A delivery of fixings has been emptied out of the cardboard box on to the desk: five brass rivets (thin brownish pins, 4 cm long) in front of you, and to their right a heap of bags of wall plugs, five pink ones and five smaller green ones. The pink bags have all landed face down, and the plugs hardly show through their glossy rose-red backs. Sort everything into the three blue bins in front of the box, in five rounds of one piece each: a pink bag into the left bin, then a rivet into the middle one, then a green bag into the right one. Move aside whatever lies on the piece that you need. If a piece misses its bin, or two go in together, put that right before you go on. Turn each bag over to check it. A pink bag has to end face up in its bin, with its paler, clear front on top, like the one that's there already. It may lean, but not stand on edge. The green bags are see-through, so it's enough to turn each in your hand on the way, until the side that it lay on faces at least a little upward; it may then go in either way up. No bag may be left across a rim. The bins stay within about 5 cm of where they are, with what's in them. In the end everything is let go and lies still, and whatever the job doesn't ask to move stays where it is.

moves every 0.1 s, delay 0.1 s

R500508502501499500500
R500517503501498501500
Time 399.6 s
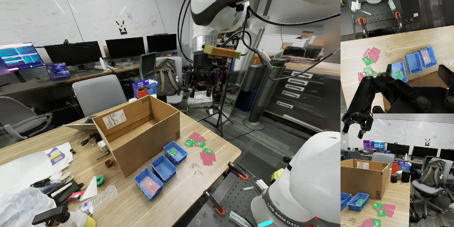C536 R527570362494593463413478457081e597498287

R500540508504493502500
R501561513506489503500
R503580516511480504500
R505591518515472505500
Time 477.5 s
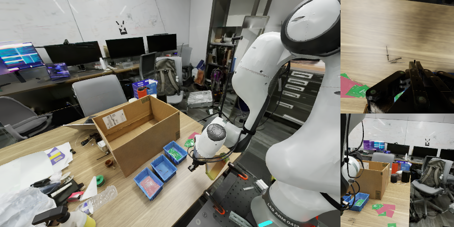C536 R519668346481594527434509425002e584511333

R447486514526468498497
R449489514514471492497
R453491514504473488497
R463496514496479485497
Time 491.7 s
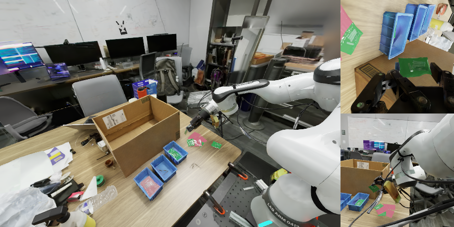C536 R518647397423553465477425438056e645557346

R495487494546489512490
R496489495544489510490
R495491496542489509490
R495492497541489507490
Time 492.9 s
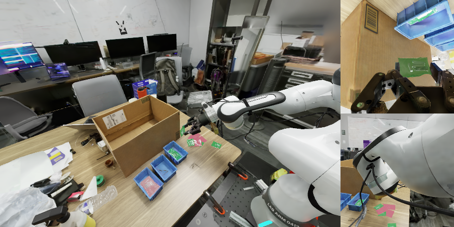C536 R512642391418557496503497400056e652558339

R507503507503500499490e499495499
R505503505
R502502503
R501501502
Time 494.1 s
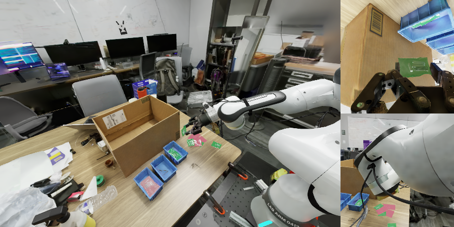C536 R514643392419558498503499400056e652557339

hold
R499499500497502499490
R499500499494504498490
R497500497485508496490
R496500495477513494490
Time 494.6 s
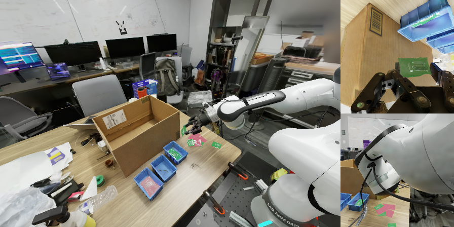C536 R513643392419558497500494400056e651555340

R494501493470517491490
R494502491466519489490
R494503489463521487490
R494503488461522485490
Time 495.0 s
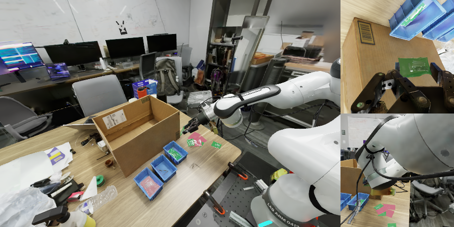C536 R510642390422562493477460411056e643547342

R494504487459524483490
R494505486457526482490
R493505485456528480490
R493505483454530478490
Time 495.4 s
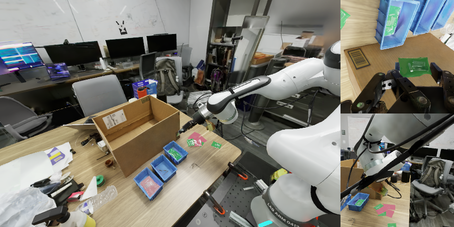C536 R506643387426566486453436439056e634537344

R492505483454532476490
R492505483454533475490
R492507482456534474490
R493511482456535473490
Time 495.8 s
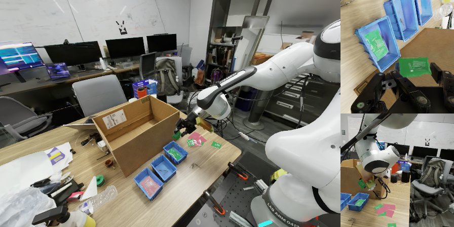C536 R501643382434572477428431491056e618526344

R495519484457535471490
R497525486458536471490
R500534491460536471490
R503541493461536471490
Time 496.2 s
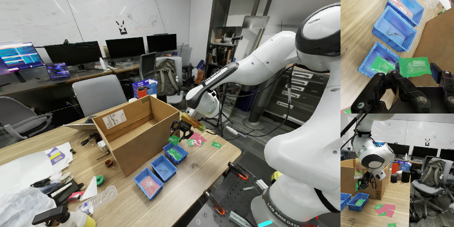C536 R496650377445578469420463548056e600521345

R507544495465532474490
R508545495469528478490
R508540495477519485490
R507537493483512491490e488523521
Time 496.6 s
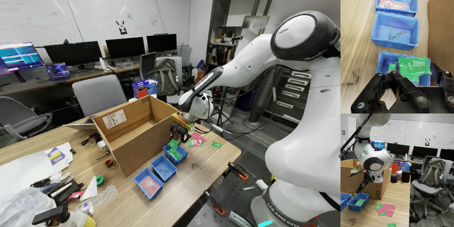C536 R496659378452580465431490572056e590523347

R507533492487506495490e493522520
R507530491489504497490
R507526490490502498490
R507525490491502498490
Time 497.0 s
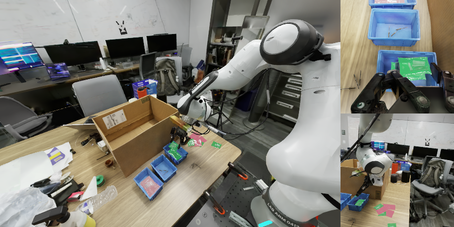C536 R496664379452580464434494575056e588525350

R507527490492502498490
R507530489492501498490
R507535490493501499490
R507540490493501499490
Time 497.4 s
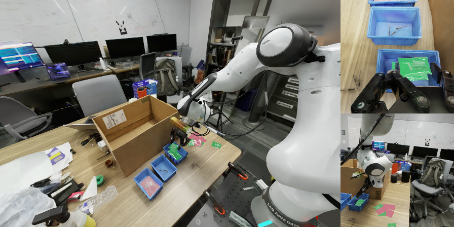C536 R496666378452580463434496575056e587528352

R507539491494501499490
R507537491495500499490
R507531491495499499490
R508525491495499499490
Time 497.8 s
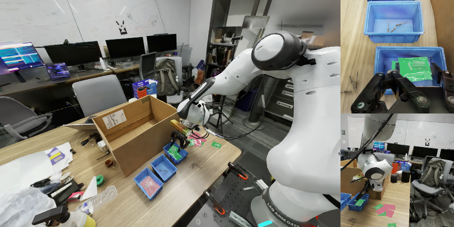C536 R496672378451579462435497576056e587531355

R508522491496499498490
R509520491496499498490
R510520490496499498490
R510520490496499498490
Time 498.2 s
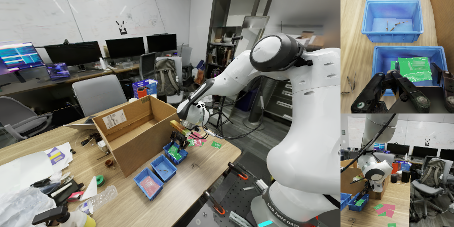C536 R496673378451579462435497576056e587533356

R509517490496499498490
R506512493496499499490
R502505496
hold
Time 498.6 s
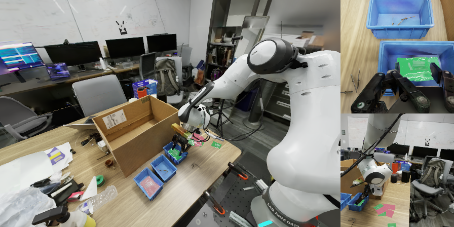C536 R498678376453578459434499575055e587535358

R499496500
R500495499
R500496499
R501496499
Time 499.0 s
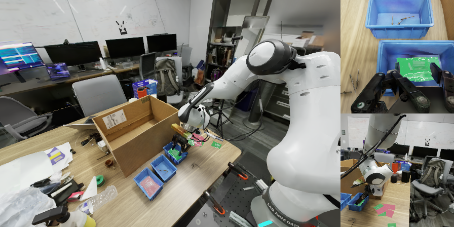C536 R498678376453578459435500576055e587536358

R501497499
R501497499
R501497499
R501497499
R501498499
R501498499
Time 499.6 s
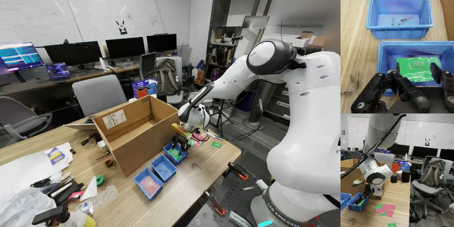C536 R498677376453578458434501576055e587536358

R501499498
R501500498
R501500498
hold
hold
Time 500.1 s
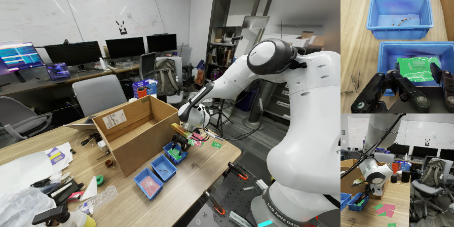C536 R498677376453578458434501575055e587536358

hold
hold
hold
R500500500501500500520
R500500500501500500520
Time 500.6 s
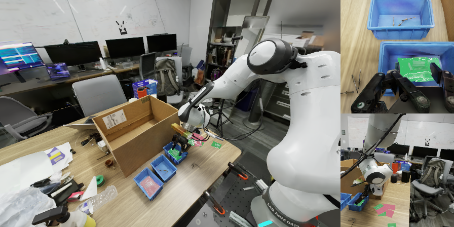C536 R498677376453578458434501575058e587535357

R500492501501500500520
R500484501501501500514
R500461501501501499505
R501441500501502499500
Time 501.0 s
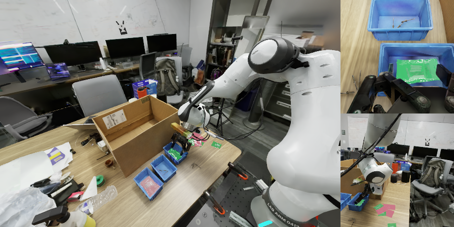C536 R498674376453578459434500575075e587531355

R503422500502504495500
R506411499503507492500
R516420503505509490500
R525433507506511489500
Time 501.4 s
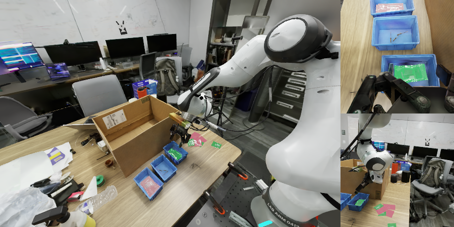C536 R498649378456582465439501579075e588517340

R545457520508516489500
R560474532509521490500
R571486541508527499500
R576492549508531507500
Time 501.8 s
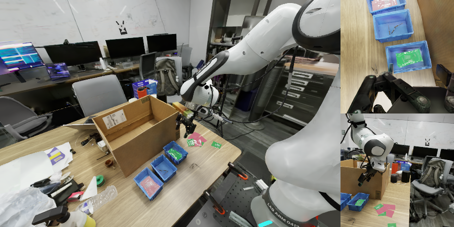C536 R514640387457588480458500591075e588506325

R573499550506529517500
R568504548505525522500
R547522537503520525500e529515531
R527539528502516526500e537529552
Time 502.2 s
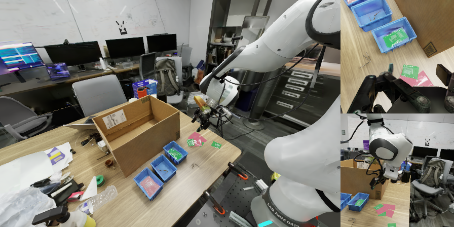C536 R536642399438578498486491599075e594507325

R506559517500512526500
R494574511499509526500
R491571513499507521500
R492566517500506517500
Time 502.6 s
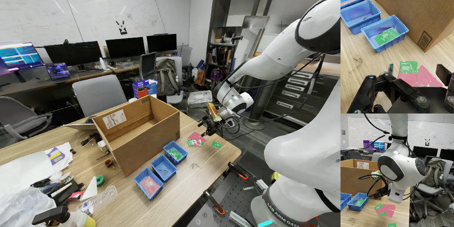C536 R537657397424565502495492600075e603515336

R494552520501505511500
R494541520502504507500e516544537
R495527518502503503500
R496517515503502501500
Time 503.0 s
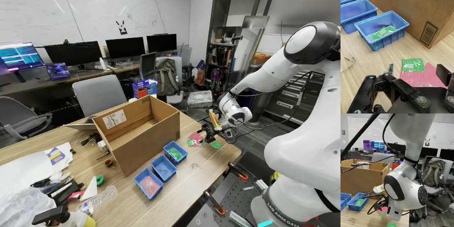C536 R537669399418557503499493600075e612527348

R496511513503502500500
R497508511503502500500
R498509510
R499509509
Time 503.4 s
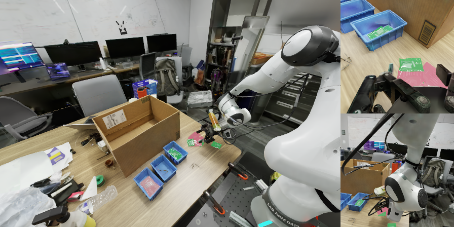C536 R536669401418556504500492600075e612529350

R500509507
R500508505
R500506503
R500503501
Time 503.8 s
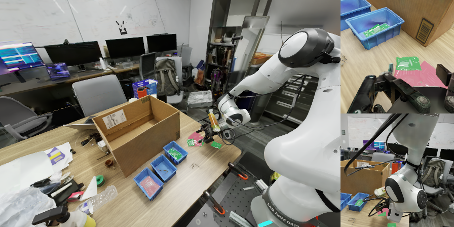C536 R536671402418557506500490600075e611530351

hold
hold
R500498500
R500498500
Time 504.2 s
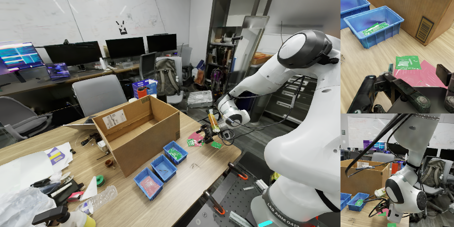C536 R536671403418557506501490600075e612530351

R500498499
R500498499
R500498499
R500498499
R500498499
R500498499
R500498499
R500498499
R500498499
R500498499
R500498499
R500499498
R500499498
R500499498
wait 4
R495503500
R490506500
R482512500
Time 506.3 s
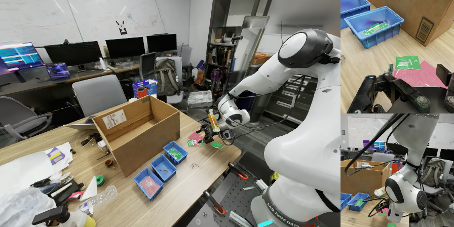C536 R535671402418557506501490600075e611530351

R475518500
R476523501
R480525503
R487524506
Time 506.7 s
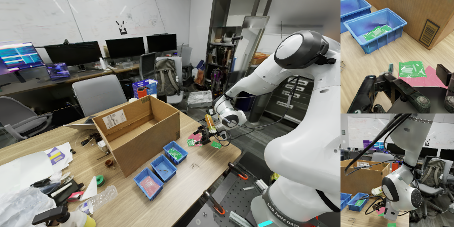C536 R529673400418557505500492600075e609532353

R493523508
R496520509
R498518508
R498516508
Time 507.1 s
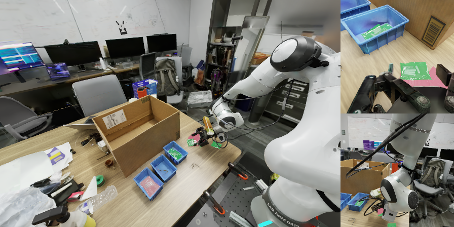C536 R527677400418557505500492600075e609536356

R499515507
R499515507
R499515507
R500515506
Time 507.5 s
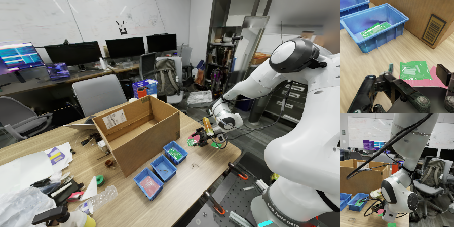C536 R527678401418557505501492600075e610537356

R500515506
R500514506
R500513506
R500512506
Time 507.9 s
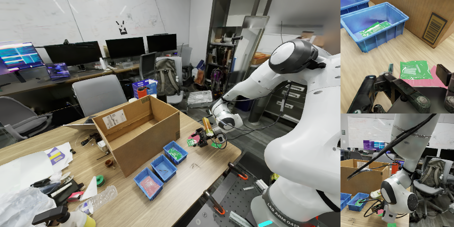C536 R527679401418557505501492600075e610538357

R501512506
R500511505
R500508503
R499505502
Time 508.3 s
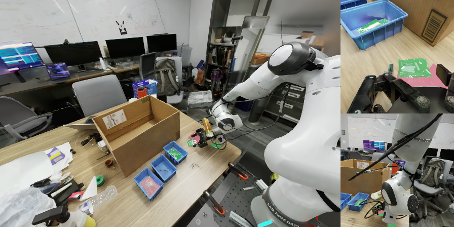C536 R527682402418556506501491600075e610540358

hold
hold
R500497500
R501497499
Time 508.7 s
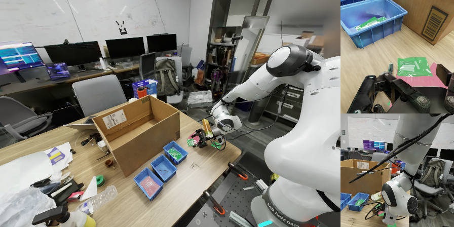C536 R527682402418556506501490600075e610541359

R502497499
R502497499
R502497499
R502497499
R502497499
R501498498
R501498498
R501499497
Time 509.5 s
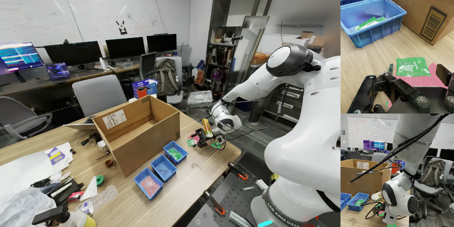C536 R527682403418557506501490599075e610541359

R500499497
R500499498
hold
hold
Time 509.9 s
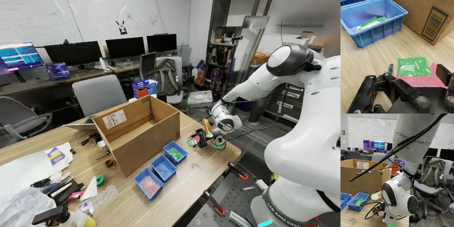C536 R527682402418557506500490600075e610541358

hold
hold
R500500500499500500460
R500500500499500500460
R500500500499499500460
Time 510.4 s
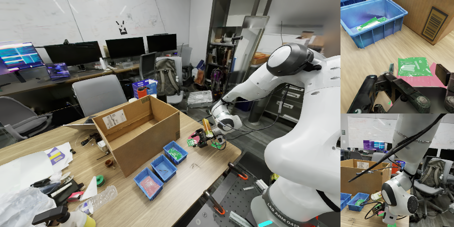C536 R527682402418557506501491600060e610540358

R500500500500499500460
R499500500500499500460
R499500500500499500460
R499500500500499500460
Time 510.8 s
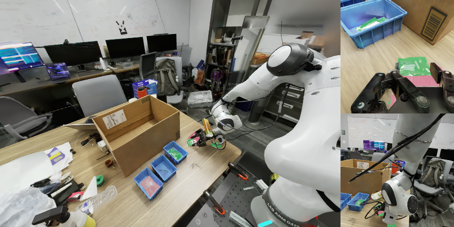C536 R527681402418557506501491600055e610540358

R499500500500499500460
hold
hold
hold
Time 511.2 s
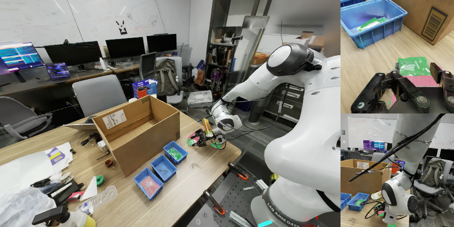C536 R527681402418557505500491600055e610540358

hold
hold
hold
R500493501
R500485500
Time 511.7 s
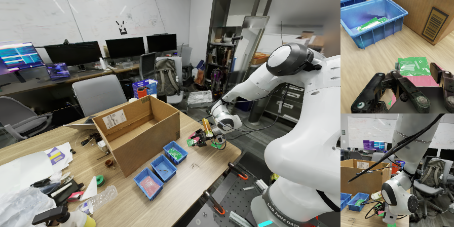C536 R527681402418557505500491600055e609539358

R502472495499500502490
R504461488499500504490
R514463466497500508490
R524469448496500512490
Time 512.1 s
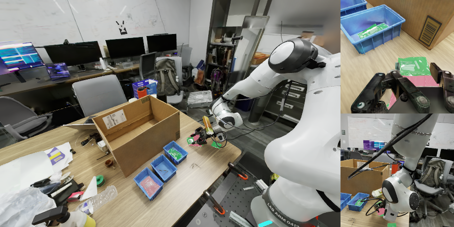C536 R527674401416555505500492600055e611535355

R532483435494500515490
R535495430495500517490
R527511446497500514490e534516498
R516523463499501511490e527529509
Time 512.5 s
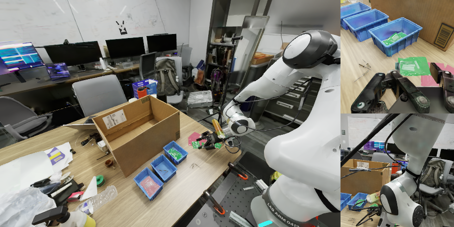C536 R538672383410544501501500600055e617532350

R504527481501500508490
R495528491502499506490
R492524499503499504490
R492520503503500503490
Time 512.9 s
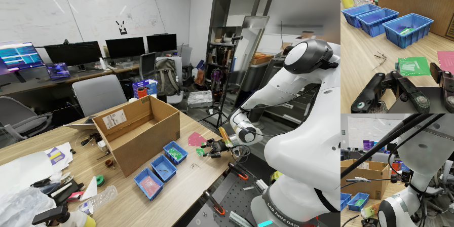C536 R540678377408539500501502600055e622538352

R494516504503500503490
R495514504503500502490
R496512503503500502490
R496511502503500501490
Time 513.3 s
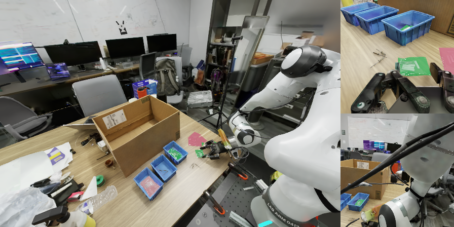C536 R539681377408538501502503600055e623542354

R496510502503500501490
R496510502503500501490
R497510502504499501490
R497510501504499501490
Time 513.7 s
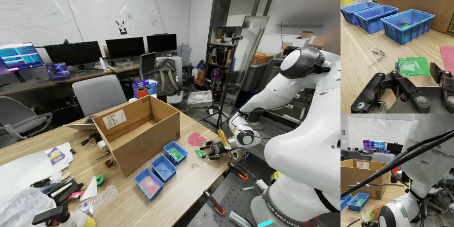C536 R539682377408538501502503600055e623543355

R497510501503500501490
R496509501503500501490
R496508501503500501490
R496507501503500501490
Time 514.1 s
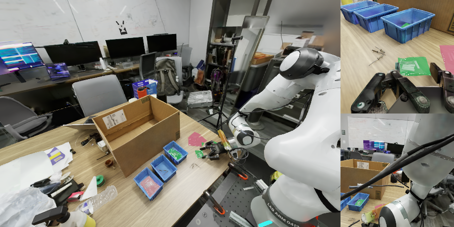C536 R539683377408538500501502600055e623544355

R497507501503500501490
R497506502503500501490
R497506502
R498505502
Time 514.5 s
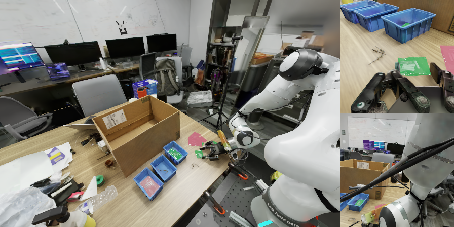C536 R539684377407537500501501600055e624545356

R499503501
hold
hold
R501499502
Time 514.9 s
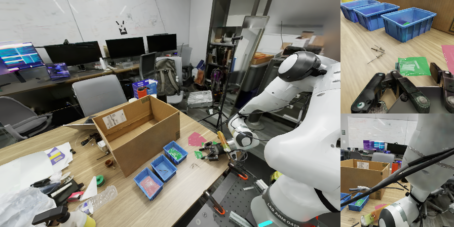C536 R538685377407537501501500600055e624546356

R501499502
R501499502500501499520
R501499502500501499520
R501499502500501499520
R501499501500501499514
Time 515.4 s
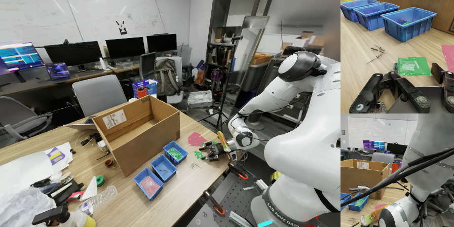C536 R539685377407537501501500600073e624546356

R500498501500501500505
R500498501
R499497501
R499498500
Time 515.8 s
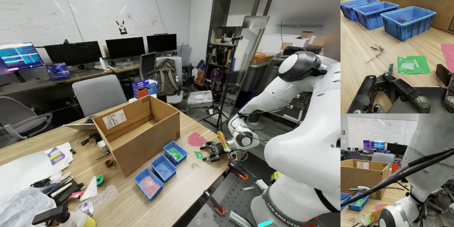C536 R539685378407537501501500600075e624546356

R499498500
hold
hold
R500499498
